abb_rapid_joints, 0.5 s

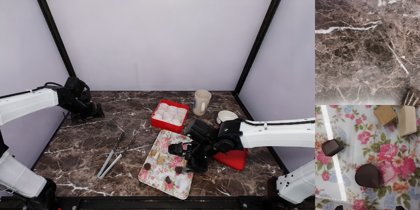R joints 65 83 50 -35 -6 -16, 136 -110 78, 8 39 -92, 98 -19 1, 50. L joints -9 86 64 -42 7 -22, 347 322 123, 39 -19 -90, 13 -96 26, 95. Camera -171 11 658, 76 0 -65, 0 -100 0
T_ROB_R: MoveAbsJ [64.7,82.8,50.2,-34.7,-6.0,-16.2], vmax, fine, tool0;
T_ROB_R: g_MoveTo 50.1;
T_ROB_L: MoveAbsJ [-9.1,86.4,63.9,-42.3,6.9,-21.7], vmax, fine, tool0;
T_ROB_L: g_MoveTo 95.4;

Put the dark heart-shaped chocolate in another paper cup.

T_ROB_R: MoveAbsJ [66.6,93.7,47.6,-21.2,-5.1,-13.3], vmax, fine, tool0;
T_ROB_R: g_MoveTo 50.4;
